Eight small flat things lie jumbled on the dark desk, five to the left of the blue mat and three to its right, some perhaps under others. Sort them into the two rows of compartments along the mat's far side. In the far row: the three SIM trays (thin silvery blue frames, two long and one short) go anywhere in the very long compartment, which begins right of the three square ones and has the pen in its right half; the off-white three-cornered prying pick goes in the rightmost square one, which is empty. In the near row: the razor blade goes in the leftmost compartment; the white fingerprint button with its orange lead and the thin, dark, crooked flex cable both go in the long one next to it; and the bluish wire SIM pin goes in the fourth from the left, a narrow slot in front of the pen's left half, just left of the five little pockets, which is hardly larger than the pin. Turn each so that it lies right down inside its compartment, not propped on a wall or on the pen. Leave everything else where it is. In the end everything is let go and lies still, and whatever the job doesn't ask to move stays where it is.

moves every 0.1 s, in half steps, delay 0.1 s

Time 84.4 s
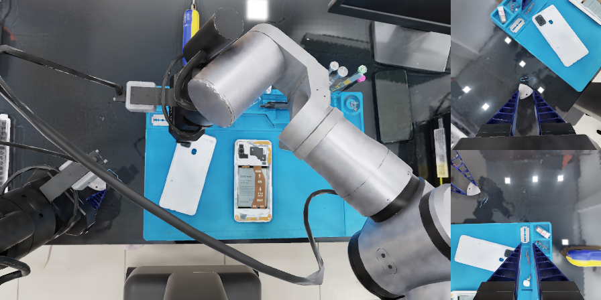C582 R493664284459591501501499600025e560582235 L461668252537587532566499425032e388574200

R501500496 L500492510
L500492512
L499494508
L499498504
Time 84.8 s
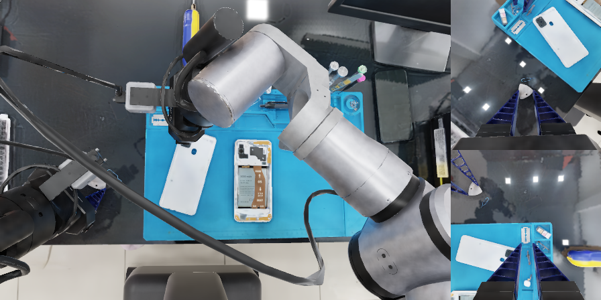C582 R493664283459591500501500600025e560582235 L460667253537587532566500425032e388574200

hold
hold
hold
R529498495500514498517
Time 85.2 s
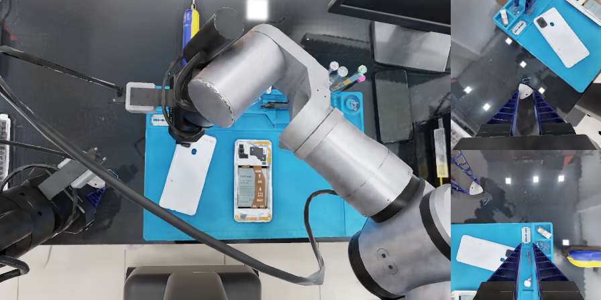C582 R493664283459591500501500600025e562583234 L460667253537587533566500425032e388573200

R559498490501528494517
R547502490501518496508
R539500485499516496500
R559498488499528494500
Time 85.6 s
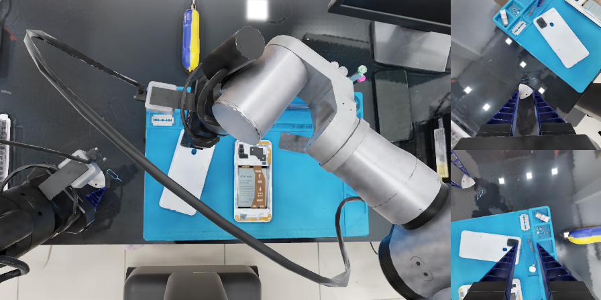C582 R503664282463593507519500598041e572584232 L460667253537587533566500425032e388573200

R545500490499518496500
R541500487499518496500
R557498488499530496500
R546500492499520496500
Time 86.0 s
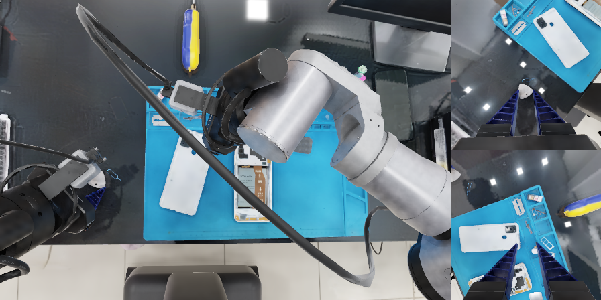C582 R516664280469594513538500592041e581584229 L460667253537587533566500425032e388574200

R542498491499518496500 L514486513500494500500
R557496490499528496500 L528472525500486500500
R546498492498520498500 L526474523502490500500
R536498492498518498500 L533488528502486500500
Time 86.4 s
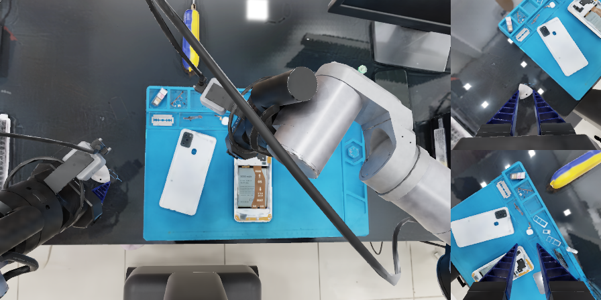C582 R526663278474595516551500586041e588583226 L464664257535587535571500430032e391577202

R548498491497526495500 L545496541500478500500
R548498491497522495500 L548494539502480500500
R546498492498520498500e524506478 L543496540502480502500
R554498492498526498500e527506476 L549498544500476500500
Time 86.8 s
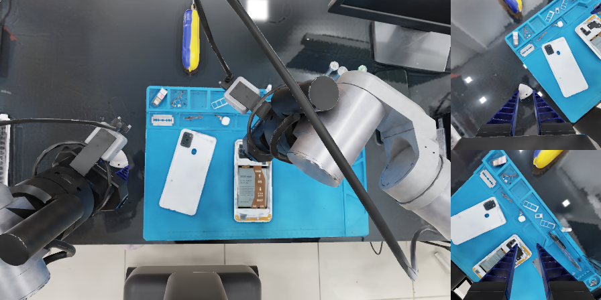C582 R536663277480596518565499576041e594583223 L473663264528587540582500442032e399586208

R548500491496524497500 L543496542502480500500
R546498492496522497500 L541498540500480500500
R552496491496526497500 L549500545500476500500
R548498493496522497500 L543498540502478500500e569534525
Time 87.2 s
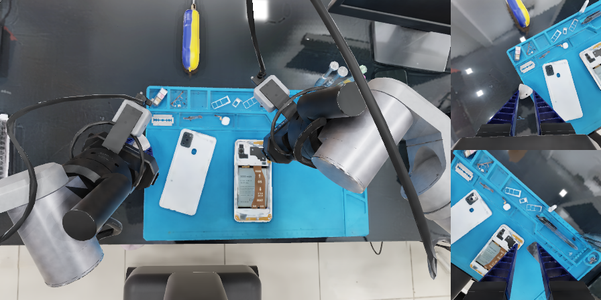C582 R547663275486597519579500561041e599583218 L484663273521587545591500458032e412594214

R546498492496522497500 L541500540500478502500e571528523
R555498490496526497500 L547502545498474502500
R548498491496522497500 L543498542500480500500
R546498492496522497500 L540502540502480500500
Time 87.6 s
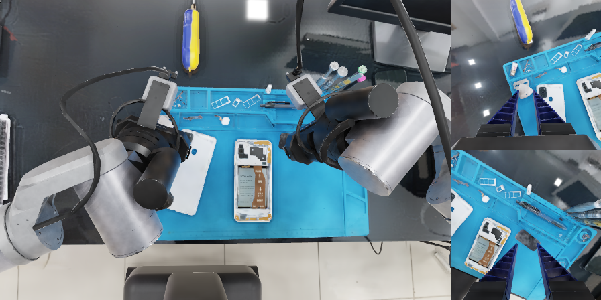C582 R558662273491598518588499547041e604581215 L493663281514587547596500473032e428599220

R548498493496524499500 L540506540502476502500
R546500492496522499500 L541504534500480502500
R527500495496512497500 L520504522500488502500
R521500496498510500500 L513506519500490500500
